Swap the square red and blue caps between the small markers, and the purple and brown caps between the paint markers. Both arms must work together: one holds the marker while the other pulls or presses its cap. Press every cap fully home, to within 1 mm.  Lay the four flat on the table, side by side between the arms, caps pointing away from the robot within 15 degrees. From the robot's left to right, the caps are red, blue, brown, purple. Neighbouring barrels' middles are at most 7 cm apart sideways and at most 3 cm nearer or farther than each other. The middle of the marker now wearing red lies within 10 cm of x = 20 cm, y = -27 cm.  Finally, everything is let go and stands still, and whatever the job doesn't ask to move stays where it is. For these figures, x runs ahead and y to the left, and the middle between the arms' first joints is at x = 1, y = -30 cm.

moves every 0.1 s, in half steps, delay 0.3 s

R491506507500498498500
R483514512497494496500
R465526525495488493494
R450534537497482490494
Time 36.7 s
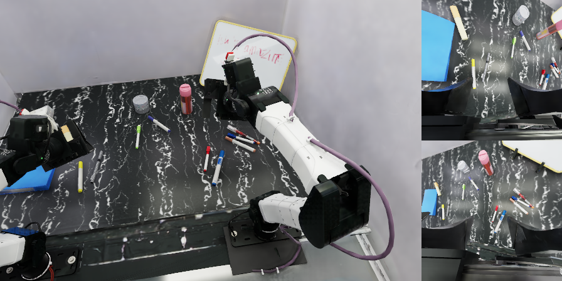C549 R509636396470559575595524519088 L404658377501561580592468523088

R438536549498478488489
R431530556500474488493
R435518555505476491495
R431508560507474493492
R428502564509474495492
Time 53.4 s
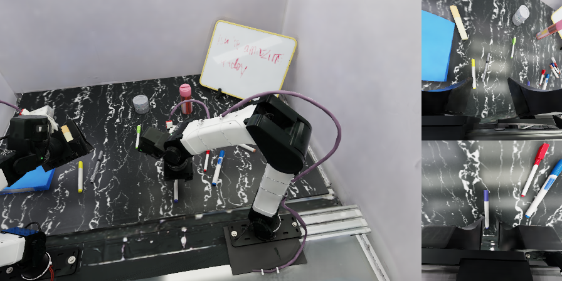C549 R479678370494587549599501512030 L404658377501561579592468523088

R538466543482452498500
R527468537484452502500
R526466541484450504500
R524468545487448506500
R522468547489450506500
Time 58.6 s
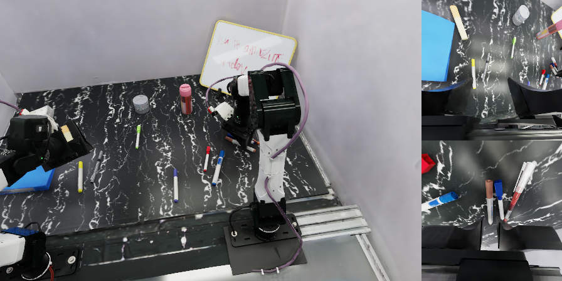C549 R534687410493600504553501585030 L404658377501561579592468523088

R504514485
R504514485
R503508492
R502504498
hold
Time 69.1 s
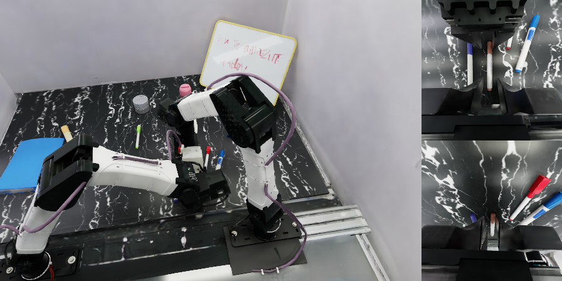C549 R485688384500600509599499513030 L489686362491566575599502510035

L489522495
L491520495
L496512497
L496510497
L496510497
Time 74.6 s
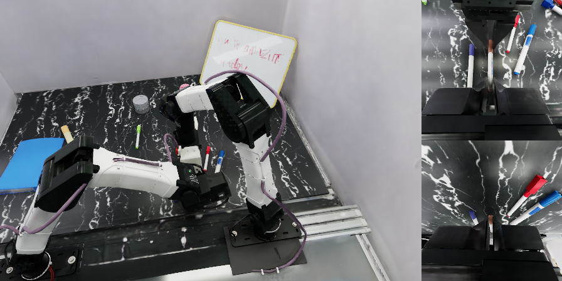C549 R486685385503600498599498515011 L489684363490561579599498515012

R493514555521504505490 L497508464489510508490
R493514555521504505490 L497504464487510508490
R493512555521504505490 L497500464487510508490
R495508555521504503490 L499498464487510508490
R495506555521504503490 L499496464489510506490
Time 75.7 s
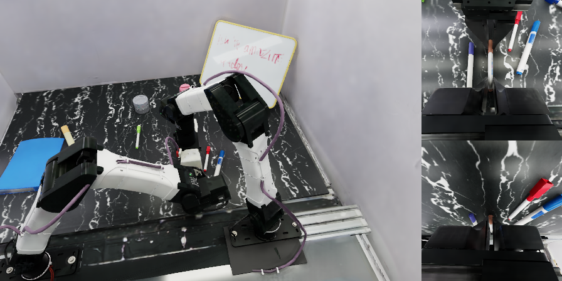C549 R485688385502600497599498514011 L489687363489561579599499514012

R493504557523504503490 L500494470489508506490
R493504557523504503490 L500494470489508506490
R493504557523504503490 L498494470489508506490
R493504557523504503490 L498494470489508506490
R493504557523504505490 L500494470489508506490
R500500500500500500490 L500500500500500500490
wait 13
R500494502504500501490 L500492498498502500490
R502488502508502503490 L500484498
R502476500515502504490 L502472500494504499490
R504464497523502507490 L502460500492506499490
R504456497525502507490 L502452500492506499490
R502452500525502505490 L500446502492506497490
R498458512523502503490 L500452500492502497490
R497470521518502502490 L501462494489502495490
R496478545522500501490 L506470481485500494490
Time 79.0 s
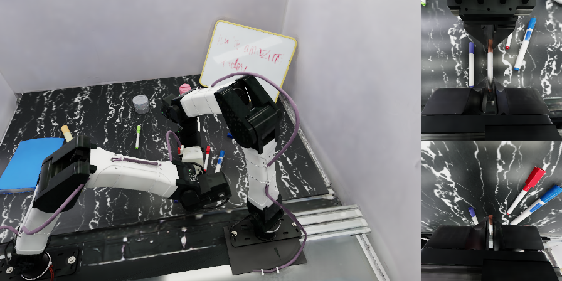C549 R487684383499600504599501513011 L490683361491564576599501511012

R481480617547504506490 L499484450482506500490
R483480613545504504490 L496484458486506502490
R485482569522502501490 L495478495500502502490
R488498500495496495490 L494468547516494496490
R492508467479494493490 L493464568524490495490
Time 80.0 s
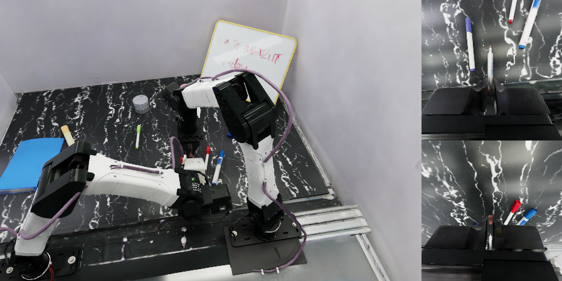C549 R486683398500598518600498510011 L489686350491573568600507505012

R487502461482494502490 L504476560523492491490
R487506463484494502490 L504480560523490491490
R487512463484494502490 L504482560523490491490
R487518465486494502490 L504486558521490491490
R487516465486494502490 L503486556521490491490
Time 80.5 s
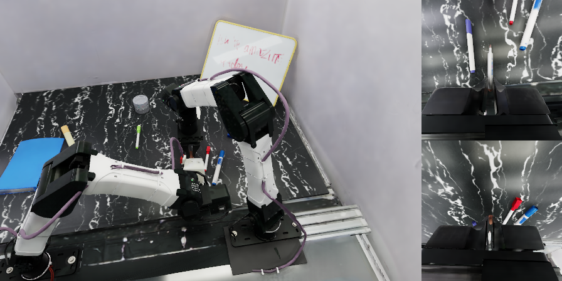C549 R486684397501599514599497510011 L489686350491572569600507505012

R489518463486494502490 L503490554519490491490
R491522461486494502490 L503494552517490492490
R491522461484494500490 L501494552517490494490
R491524461484494500490 L501494550515492494490
R491526463484494500490 L500492548513492494490
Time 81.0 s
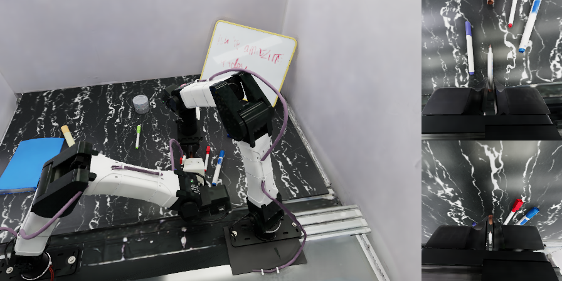C549 R486685397501599514599498510011 L489687351492570571600506505012

R489520463486494502490 L500492546513492494490
R491516461486494502490 L500492546511490494490
R491512461486494502490 L498492547511490494490
R491510461486494502490 L498492543511492494490
R491508461486494502490 L498492534510494497490
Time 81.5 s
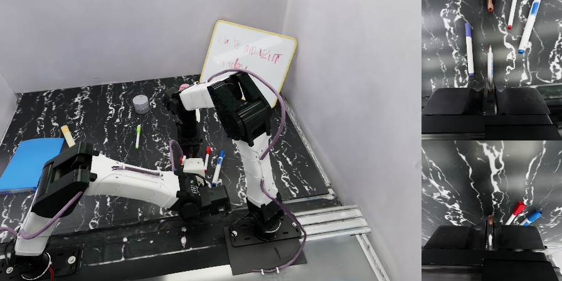C549 R486688397501599514599497510011 L489687352492569572600505506012

R493508461486494502490 L499492520508496499490
R493508465486496500490 L501492508506500501490
R497504474490498499490 L502492500
R501504480492500499490 L502494498
R504504487494500499490 L502494498
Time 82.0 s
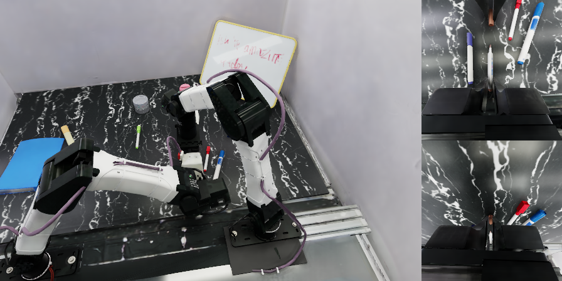C549 R485688395500599512599498512011 L489687357491566574599502510012

R507502493 L504494497
R507502493 L504494497
R508502497 L504494497
R506502499 L504494497
R506502499 L504494497
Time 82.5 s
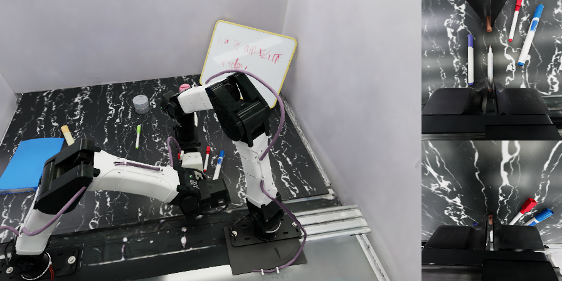C549 R484689393499600509599500513011 L489687358491565575599503510012

R504502501 L502494498
R504502501 L502496500
L502496500
L502496500
L502496500
L502496500
L502496500
L502496500
L502496500
R502502500500500498520 L502496500500500498519
R502500500500500498520 L502496500500500498519
R502500500500500498518 L502496500500500498518
R497496506 L502496500
R497496506 L502496500
R497496506 L502496500
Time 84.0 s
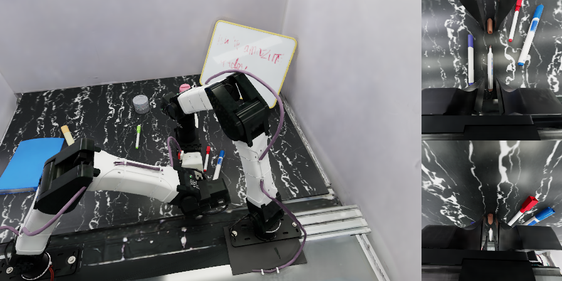C549 R485689392500600507599499513029 L489687358491565575599503510029

R497496506
R495484509506500503500 L504484499501500496500
R491472511509500507500 L506472501501500492500
R488456514513500510500 L506456501502500488500
R484438516518500514500 L508440503504500483500
R475436509518500514500 L496446503502500488500
R468438500516502512500 L480462503501500494500
R455456480507500505500 L454490504498500502500
R445470463500500502500 L432510503497500510500
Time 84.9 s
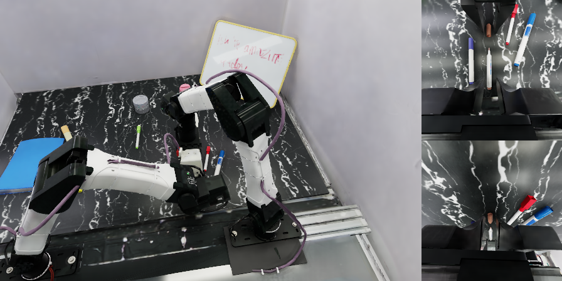C549 R485688392499600508599500513030 L490682358494565576599498510030

R450472474 L442514504497500510500
R453482480500504502500 L451514511497498506500
R461492483498506498500 L459514513499498504500
R468494488 L463514511
R473500492 L473520512
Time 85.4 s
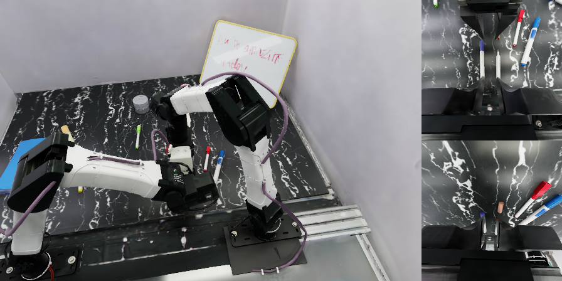C549 R479683386499600509599500515030 L483679357493565576600501509030

R479504497 L486524514
R482506502505502505500 L490526513
R484512502505500505500 L490528513
R484516502505500505500 L491528511
R486518504505500505500 L491530509
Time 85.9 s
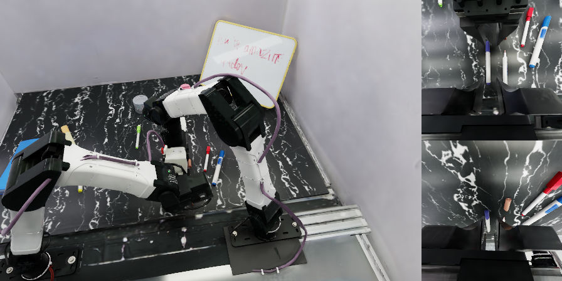C549 R476685383502600506599497513030 L478682358491565576600503509030

R485512506505500505500 L491528507
R485512508505500505500 L489530508
R485512508505500505500 L489534508
R485508506505500505500 L487534506497498504500
R487504506505500505500 L487532506497498504500
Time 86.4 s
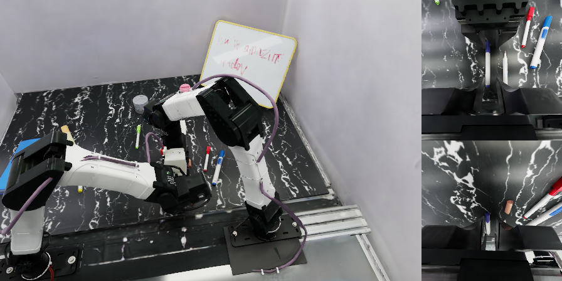C549 R476688382503600506599496512030 L479683359493564576600501509030

R485500506507500507500 L486530504495498507500
R485500506507500507500 L484530504495498507500
R487500506505500505500 L484530504495498507500
R487500506505500505500 L484530504495498507500
R487500506505500505500 L486528504497500506500
R487500506505500505500 L490522499
R487500506505500505500 L497512496
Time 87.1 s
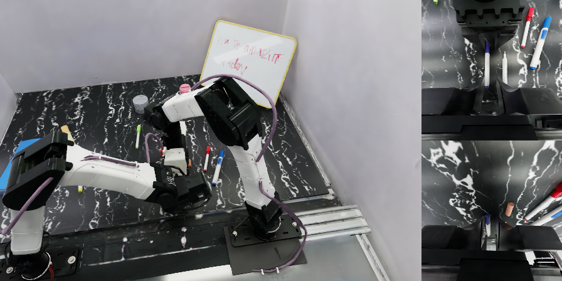C549 R476689382503600505599496512030 L478684360493564576600500510030

R487500506505500505500 L504502497
R487500506505500505500 L504502497
R489500506505500505500 L502502498
R489500506505500505500 L502502498
R488500504505500505500 L502502498
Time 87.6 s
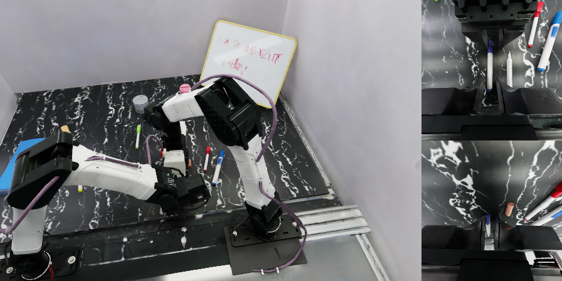C549 R476689382503600505599496512030 L477687360491564576599503510030

R489500506505500505500
R489500506505500505500 L502502498
R489500506505500505500
R489500506505500505500
R489500506505500505500
R489500506505500505471 L502502498498500498470
R489500506505500505471 L502502498498500498470
R495500505503500504482 L498502498498500500481
R501500504502500502490 L496502497498500502489
R501500504502500502490 L496502497498500502489
R501500504502500502490 L496502497498500502489
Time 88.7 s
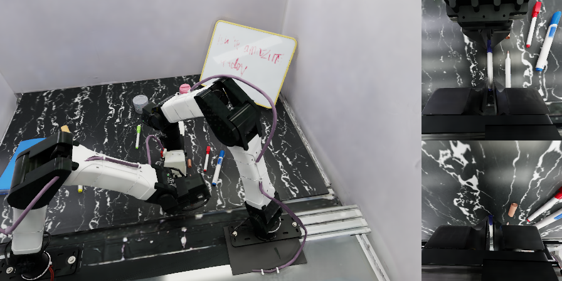C549 R474689382501600507599498513011 L477687360492565576600502509011

R500490502 L496492499
R500482502 L496484499
R500472502504500503490 L496472499500500498490
R498460500505500505490 L496460499
R498452500505500505490 L496452499499500496490
R498444502507500507490 L496444501
R500446514509500507490 L500446498501498494490
R499452522511500507490 L503452494
R498458545515500506490 L505462479495498495490
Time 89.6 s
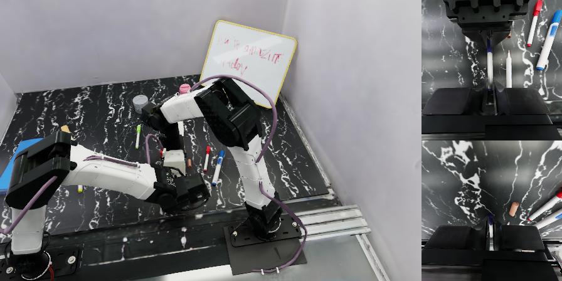C549 R473689382501600507599498513011 L477686360492566575600502509012

R494460563521500505490 L506466467491498495490
R491458588529500506490 L506468455487498496490
R488460608535500507490 L507472443485500496490
R488464608535500507490 L505476443486502498490
R490468606535502507490 L503480443486504500490
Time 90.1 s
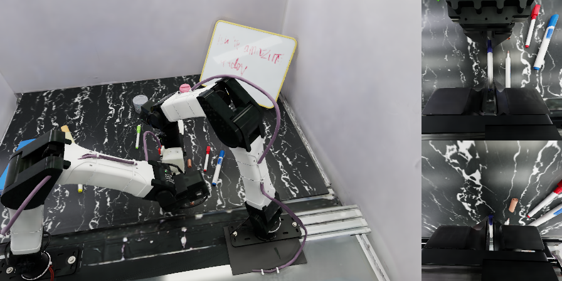C549 R473686382500600508599499513011 L477683359491567574599500511011

R490470606535504507490 L503482445486508500490
R493470586527504507490 L503480459492506501490
R497478537508498501490 L506472497506500497490
R501488504492496497490 L504468518514498496490
R503490490481496496490 L508468527520498497490
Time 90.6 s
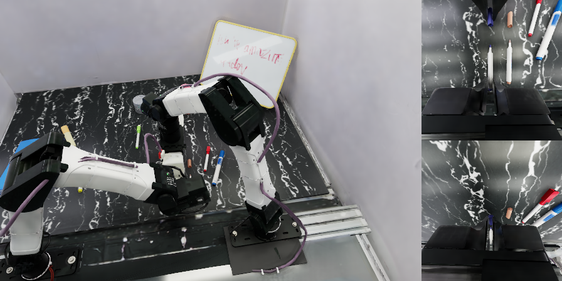C549 R473684393498598519599500510011 L477685351492573568600503508011

R506492483477496495490 L508468533522498497490
R507490475475496495490 L507468537524498499490
R506486481480496499490 L507470535522498499490
R504484487486496500490 L504472532520498499490
R503482492490496501490 L504474528518498500490
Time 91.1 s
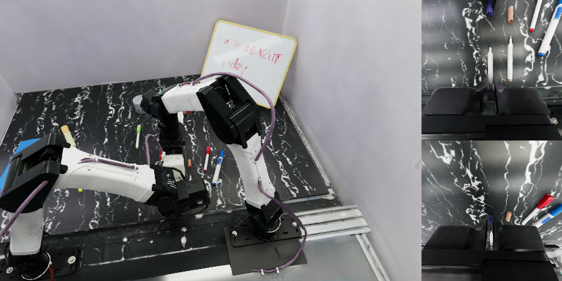C549 R472685393500599515599498511011 L477684352491572569600504509011

R501482496492496503490 L503476526516498500490
R502482498492496503490 L501482526516498500490
R500482500494496503490 L501486524516498500490
R502484500494498503490 L501494522514496500490
R502490500 L500502518512498500490
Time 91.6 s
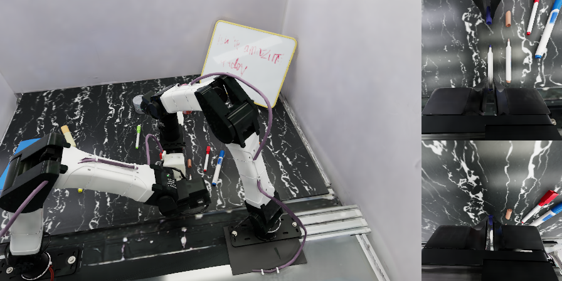C549 R473685391501599511599497511011 L477684353492570571600503508011

R504496497 L498506516512498502490
L498508516510498501490
L498508516510498501490
L498506516510498501490
R498498502 L498502516510498501490
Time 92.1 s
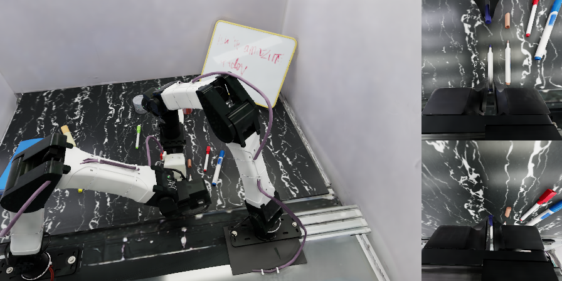C549 R473683390500600508599499512011 L478685354492569572600503508011

L498498514510498501490
L498498512508498503490
L498498512508498503490
L498498512508498503490
L497498510506498503490
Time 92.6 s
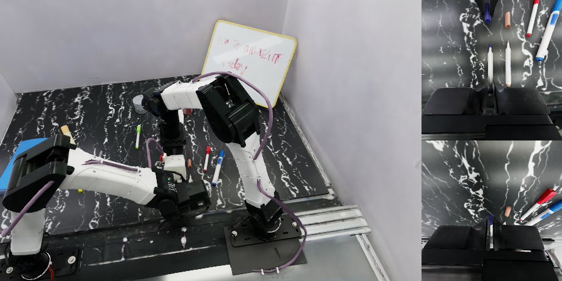C549 R473683390500600507599499513011 L478687354493568573600502508011

L497496508506498501490
L499496506
L501494504
L501496504
L501494504
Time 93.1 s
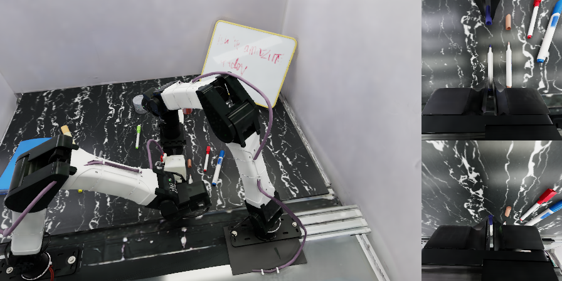C549 R473683390500600507599499513011 L478687355491566574600503509011

L501496504
L500496502
L502496502
hold
hold
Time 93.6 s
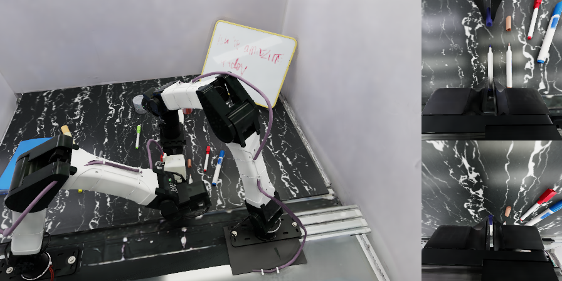C549 R473683390500600507599499513011 L477687356491566575600503509011

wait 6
L502498500500500500519
L502498500500500500519
L502498500500500500518
L502498500
L504498499
hold
hold
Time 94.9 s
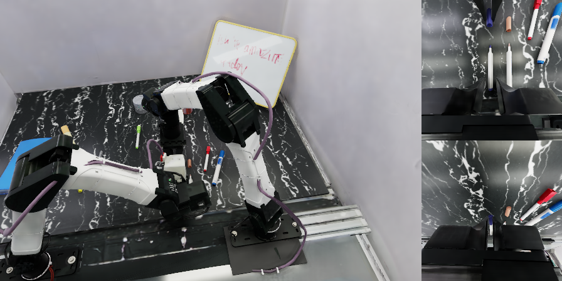C549 R473683390500600507599499513011 L477687356491565575600503509030

L502488500501500496500
L504476499501500492500
L510458501502500488500
L514442502504500483500
L531444502502500488500
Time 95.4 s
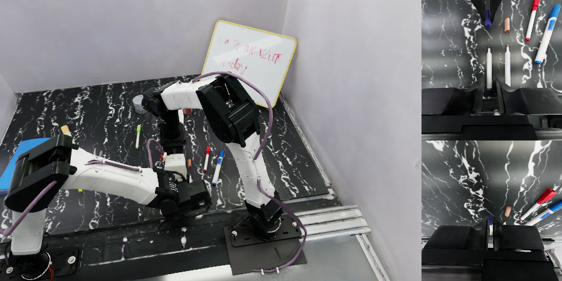C549 R473683390500600507599499513011 L478686356491565575600502509030

L542452500501500494500
L552474497498500502500
L545506492496502513500
L521528487494502519500
L502540484494502519500
L496534484496502513500
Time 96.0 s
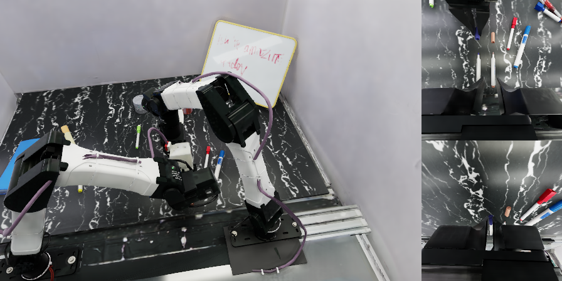C549 R473683390500600507599499513011 L487676359496564577599493510030

L501528490497502508500
L503528492
L503528494
L503526494
L501522494
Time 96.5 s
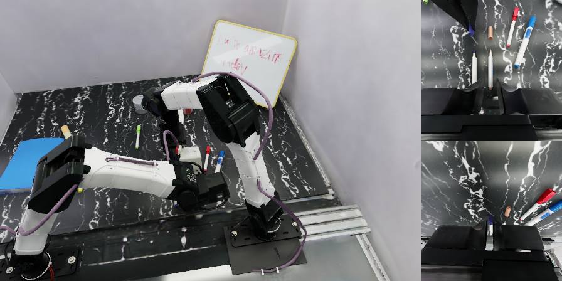C549 R473683390500600507599499513011 L489682359491565575599501511030

L501526492
L499528492
L497528490
L495526491
L492524489499502504500
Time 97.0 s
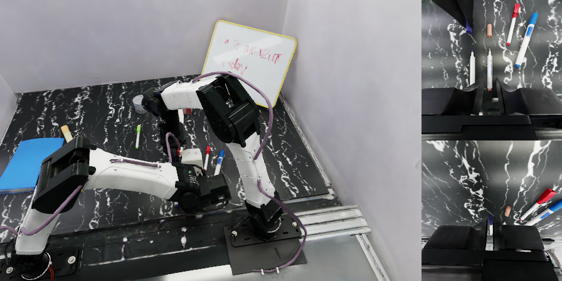C549 R473683390500600508599499513011 L489684359491565575599501511030

L490522489499502506500
L490522489499502506500
L489522489499502506500
L489520491499502506500
L493514493
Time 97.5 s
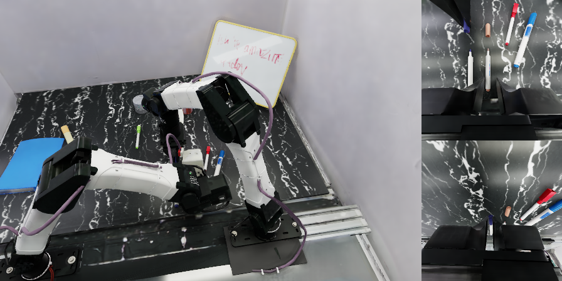C549 R473683390500600508599499513011 L490685359492565576599500511030

L501504494
L501502496
L501502496
hold
hold
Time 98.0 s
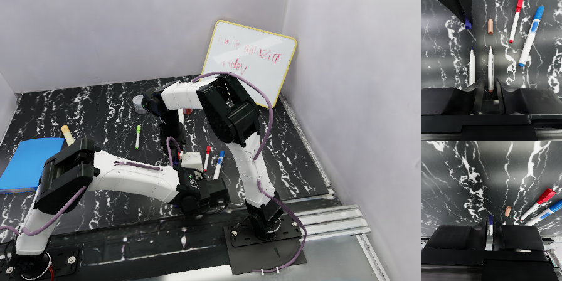C549 R473683390500600508599499513011 L489687358490565575599503510030

hold
L500502498498500500470
L500502498498500500470
L500502498498500500482
L498502498498500500489
L498502498498500500489
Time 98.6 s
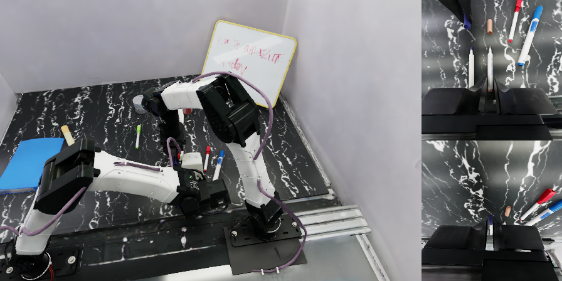C549 R473683390500600508599499512011 L489687358491565576599502510015

L498502498498500500489
R508502503 L500492498498500498490
R519502504 L502482500499500494490
R533504506 L500470500499500492490
R541502509 L498460500501500492490
R531502508 L498460500501500492490
R518500502 L490458503499500494490
R505502493500494500490 L486456504
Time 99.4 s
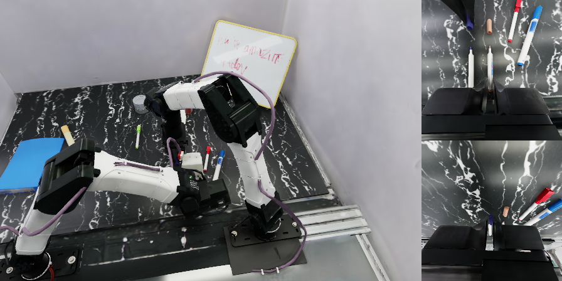C549 R476683391501600507599499511011 L489687358491565576599502510012

R505502489500494500490 L482456504
R504502487 L482456504499500496490
R503502492 L489458506
R501500494 L489460510
L485462512499500496490
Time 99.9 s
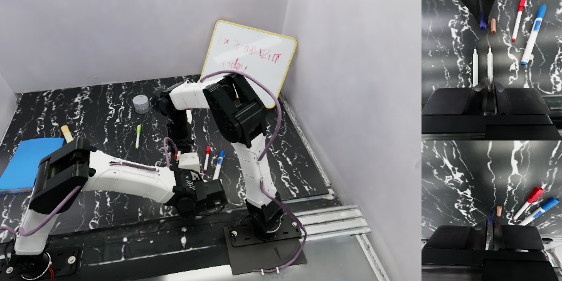C549 R479683390501600507600498510011 L486686357490565575599503510011

R499502496 L484462514
R499502496 L490460515
L494462515501498494490
L500464514501498494490
L500464512501500494490
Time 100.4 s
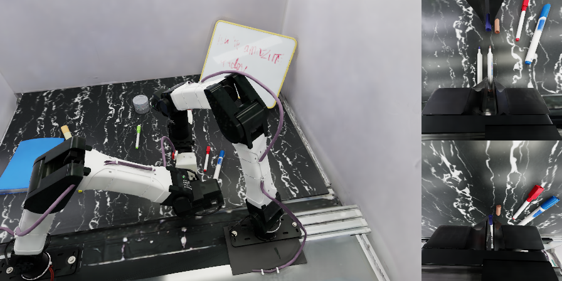C549 R480683390501600508600499510011 L484686357490565575599505509011

L500464512501500494490
L502464512501498492490
L502468512501498492490
L501476508
L503490504
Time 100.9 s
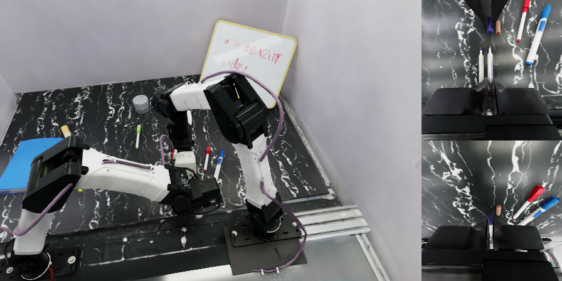C549 R480683389501600507599498512011 L483684358490565575599505509012

hold
hold
hold
hold
hold
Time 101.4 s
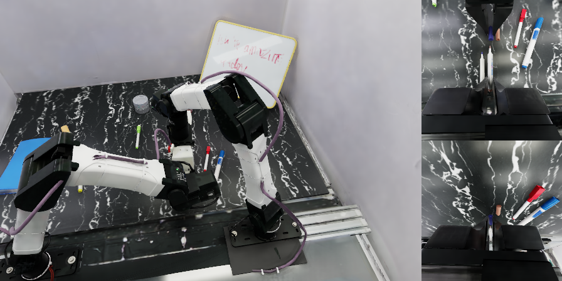C549 R480683389501600507599498512011 L483681359491565575599502510011

R500500498
R499500494
R499500492
R499500490
R497500492
R499500492
R497500492
R499500492
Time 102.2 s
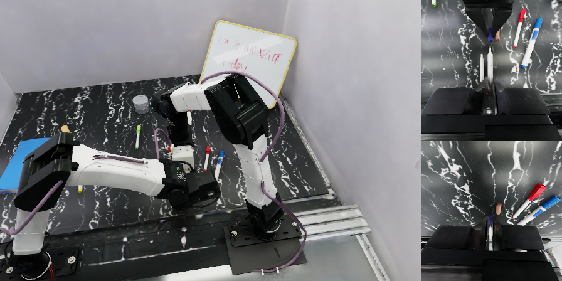C549 R480683388501600507599498513011 L483681359491565575600502510011

R497500494
hold
hold
hold
hold
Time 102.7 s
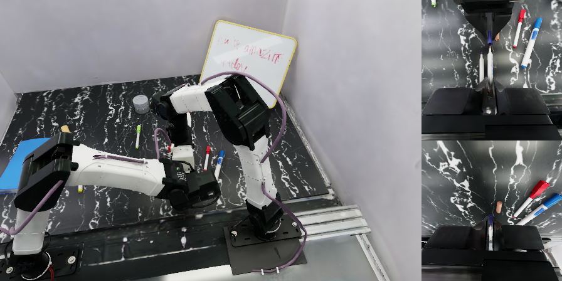C549 R480683387501600507599498514011 L484680359492565575600502510011

hold
hold
hold
hold
hold
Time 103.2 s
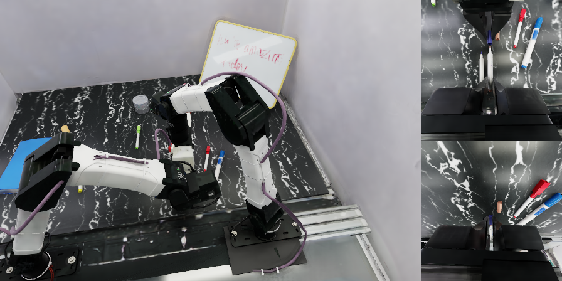C549 R480683387500600507599499513011 L484681359491565575600502510011

R502500498
hold
R501500496
R501498496
R501498496
R501498496
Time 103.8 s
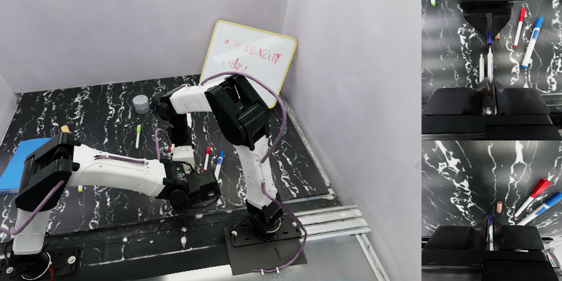C549 R480684386501600507599498512011 L483681359491565575599502510011

R501498496
R499498494
R499498494
R499498494
R501498492
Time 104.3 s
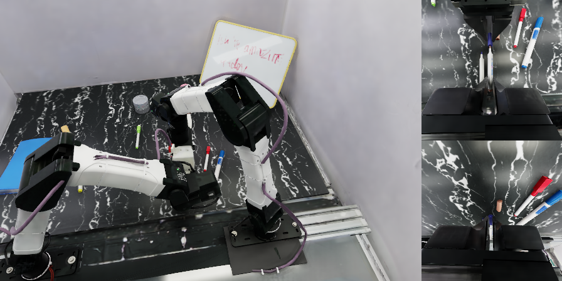C549 R480684385501600507599498512011 L483681359491565575599502510011

R503500490
R502500488
R502498486
R501498490
R499498494
